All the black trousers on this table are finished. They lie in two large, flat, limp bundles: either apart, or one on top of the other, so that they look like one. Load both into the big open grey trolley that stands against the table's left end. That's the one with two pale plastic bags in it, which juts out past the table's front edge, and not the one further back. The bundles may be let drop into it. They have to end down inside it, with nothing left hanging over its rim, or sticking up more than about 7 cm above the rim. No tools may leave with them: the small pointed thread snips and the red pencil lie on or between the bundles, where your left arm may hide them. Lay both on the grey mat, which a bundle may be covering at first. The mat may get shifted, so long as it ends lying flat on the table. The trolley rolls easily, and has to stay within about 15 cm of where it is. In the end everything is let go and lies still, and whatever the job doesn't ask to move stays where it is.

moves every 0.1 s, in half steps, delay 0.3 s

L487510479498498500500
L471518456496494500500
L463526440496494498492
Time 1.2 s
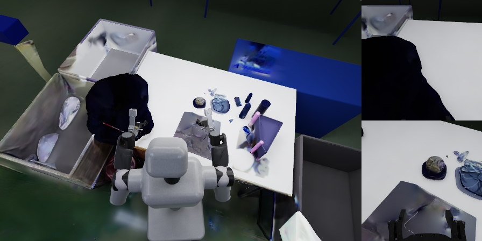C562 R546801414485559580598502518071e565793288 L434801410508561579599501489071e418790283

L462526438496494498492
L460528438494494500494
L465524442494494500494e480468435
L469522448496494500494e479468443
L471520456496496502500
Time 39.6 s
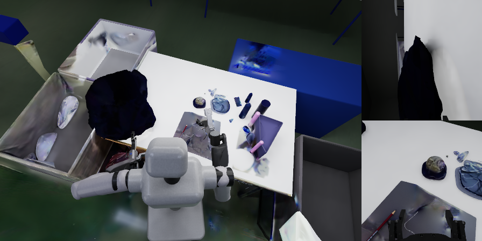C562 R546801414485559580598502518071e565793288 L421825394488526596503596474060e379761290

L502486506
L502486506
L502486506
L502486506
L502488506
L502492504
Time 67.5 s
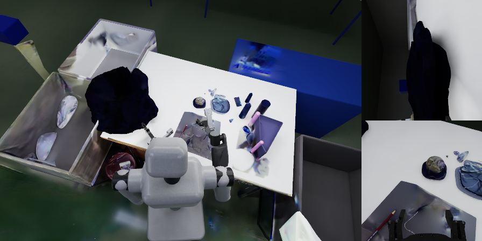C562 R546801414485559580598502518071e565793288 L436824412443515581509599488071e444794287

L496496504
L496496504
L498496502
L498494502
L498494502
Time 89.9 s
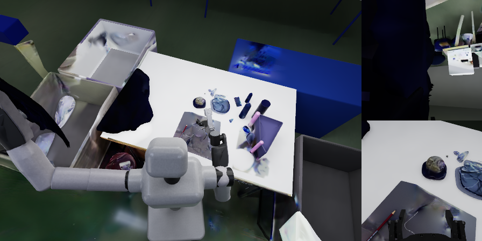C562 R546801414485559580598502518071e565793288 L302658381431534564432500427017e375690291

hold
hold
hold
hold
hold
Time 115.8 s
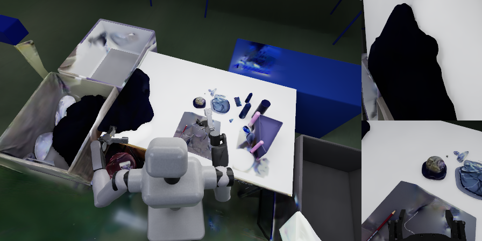C562 R546801414485559580598502518071e565793288 L384829412509560579492580440000e400781282

L499516484
L499516480
L497518476
L495518476
L495518476
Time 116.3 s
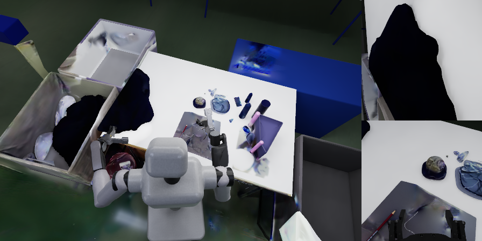C562 R546801414485559580598502518071e565793288 L384829411510560580492580441000e400781282

L495518476
L495518476
L495518480
L497518484
L497518488
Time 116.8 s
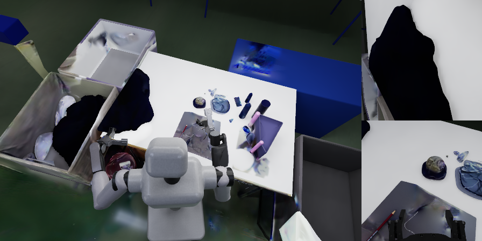C562 R546801414485559580598502518071e565793288 L383829408510560580492580441000e400781280

L499516490
L499516490
L499516490
L500516492
L500516492
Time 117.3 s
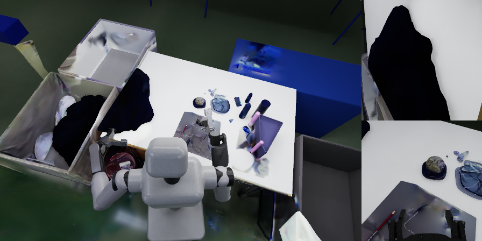C562 R546801414485559580598502518071e565793288 L383830407510560580492580441000e400780279

L500516492
L500516492
L500516492
L500516492
L500516492
L500516492
L500492492
L498470494
L481460521498504506500
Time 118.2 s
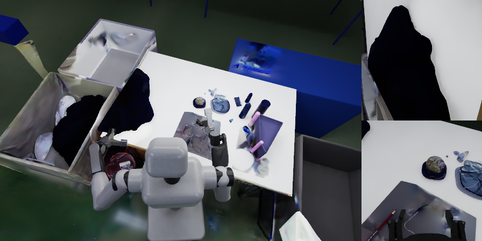C562 R546801414485559580598502518071e565793288 L383830407510560579492580441000e399780279

L463452554501506512500
L471464546502504508500
L471476550502504508500
L465490558501506512500
L458482566503506512500
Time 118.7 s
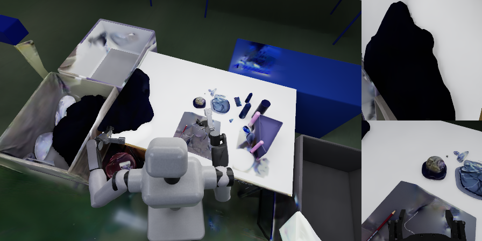C562 R546801414485559580598502518071e565793288 L379826410509564576488576437000e396778283

L458482568503506512500
L456484571501504514500
L460480568503504512500
L460480568503506512500e484466575
L456482569501506512500e487460583
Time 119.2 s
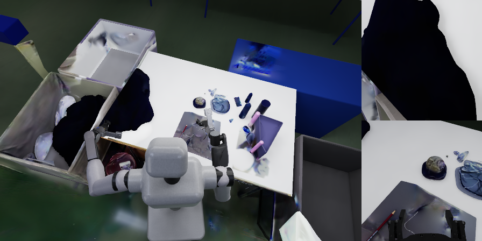C562 R546801414485559580598502518071e565793288 L370827422506567574477573435000e392775298

L459482562501504510500
L467480556502504508500
L473482552502504508500
L484482535
L495480520
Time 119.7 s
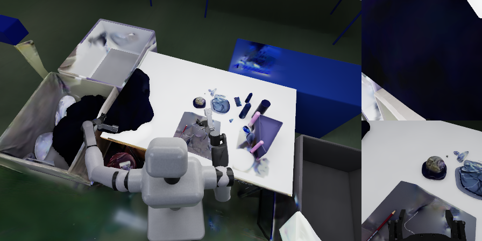C562 R546801414485559580598502518071e565793288 L361827435502570572466568435000e390768315

L499496510
L499506510
L497514510
L495514510
L498518506
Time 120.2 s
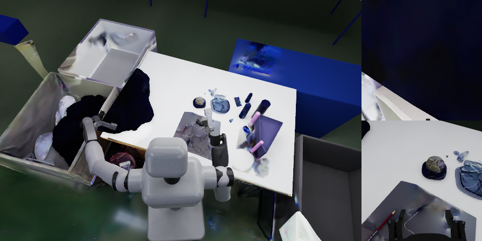C562 R546801414485559580598502518071e565793288 L358828440501570571463567435000e391765323

L500518508
L502522506
L502528504
L504522500
L506518496
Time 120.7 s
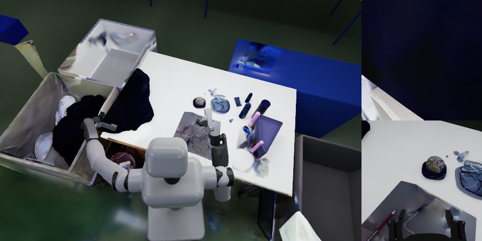C562 R546801414485559580598502518071e565793288 L356832441500568573463568436000e392763327

L517516481
L526516468
L536520458
L533522454
L531522454
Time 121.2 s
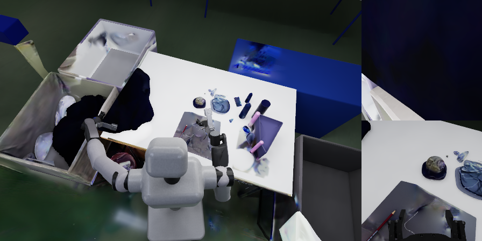C562 R546801414485559580598502518071e565793288 L357833442500567574464569437000e393764327

L529522454
L529522454
L529522454
L531522454
L531520454
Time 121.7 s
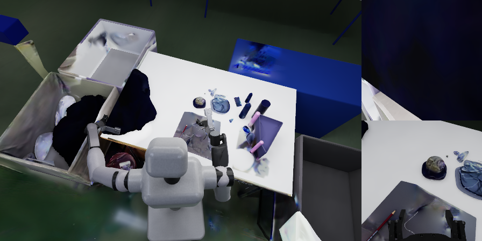C562 R546801414485559580598502518071e565793288 L364833434500567574464570438000e391771313

L531520454e489502453
L529520454e489498455
L532516458
L534494472
L519490487
